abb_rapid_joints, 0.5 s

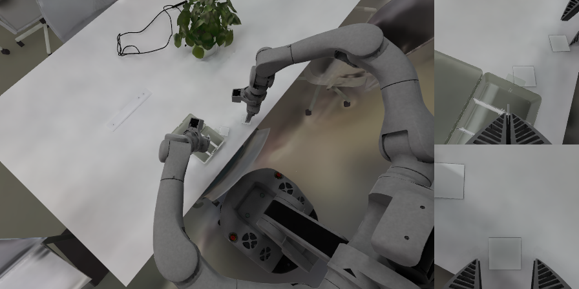R joints 54 -45 -130 -88 116 -59 -12, 482 -266 56, 0 0 -100, 50 -87 0, 60. L joints -37 32 99 -83 -72 52 -28, 545 -22 124, 4 -45 -89, -91 -38 16, 1. Camera 308 199 1093, 18 -23 -96, -78 -63 0
T_ROB_R: MoveAbsJ [54.0,-44.6,-130.4,-88.1,116.3,-59.5,-12.2], vmax, fine, tool0;
T_ROB_R: g_MoveTo 59.8;
T_ROB_L: MoveAbsJ [-37.4,31.8,99.4,-83.2,-72.0,51.9,-28.4], vmax, fine, tool0;
T_ROB_L: g_MoveTo 0.6;

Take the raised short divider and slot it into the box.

T_ROB_R: MoveAbsJ [55.0,-43.9,-132.2,-88.2,117.0,-58.3,-11.5], vmax, fine, tool0;
T_ROB_R: g_MoveTo 61.1;
T_ROB_L: MoveAbsJ [-45.9,25.6,109.4,-81.6,-53.5,47.7,-45.6], vmax, fine, tool0;
T_ROB_L: g_MoveTo 0.0;
